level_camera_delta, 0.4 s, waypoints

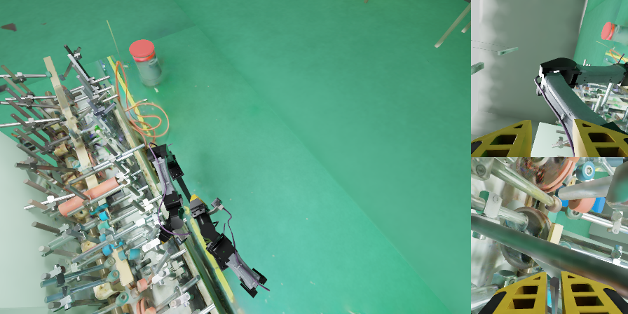R -358 1222 188, -43 55 -72, -23 -83 -50, 6. L -173 971 330, -40 -5 91, 16 98 13, 25. Camera 2270, 0 88 48, 100 0 0

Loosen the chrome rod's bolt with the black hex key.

R497501495497503499494 L495497501501498502501
